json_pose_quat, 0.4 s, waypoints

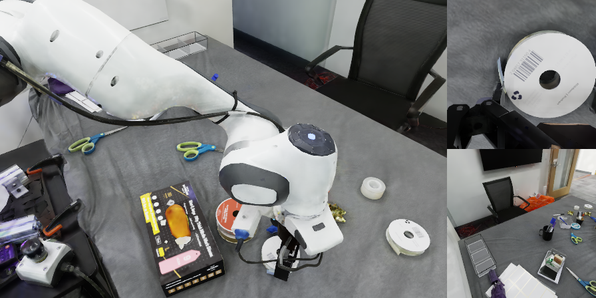R 538 -520 7, 0 0 -100, 87 50 -1, 88. Camera 264 -724 629, 40 63 -67, 82 -57 -6
{"arm": {"position": [0.538, -0.520, 0.007], "rotation": [0.001, -0.499, -0.866, 0.002], "gripper": 0.088}}

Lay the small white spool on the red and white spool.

{"arm": {"position": [0.538, -0.520, 0.005], "rotation": [0.002, -0.501, -0.865, 0.001]}}
